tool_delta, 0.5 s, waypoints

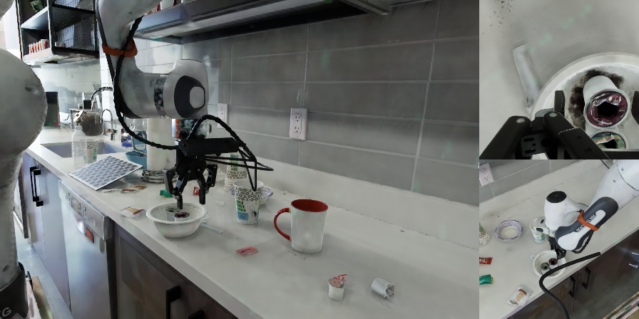R -114 277 782, 1 100 2, -83 2 -56, 59. Camera 366, 1 20 98, 100 -3 0

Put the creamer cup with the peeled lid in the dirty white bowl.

R697445491498502573501
